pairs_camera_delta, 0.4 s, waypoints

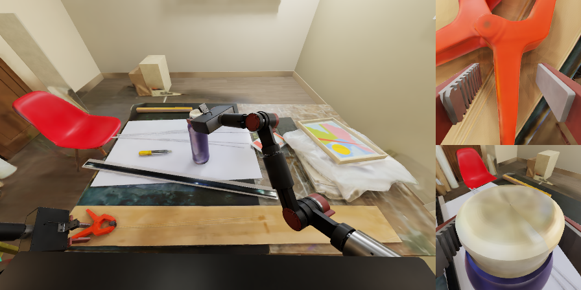R -90 -117 625, -65 -18 74, 70 -52 49, 70. L -500 330 557, 32 49 81, 53 62 -58, 50. Base. Head 0 47. Camera 659, 0 -68 -73

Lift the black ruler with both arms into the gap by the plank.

R: rotation rx=-0.6 ry=+0.4 rz=-0.2 | L: position x=+0 y=-1 z=-3 rotation rx=+0.2 ry=-0.1 rz=+0.3 grip=-1 | base forward=+0 left=+0 turn_left=-0.1 | head pan=+0.0 tilt=-0.1
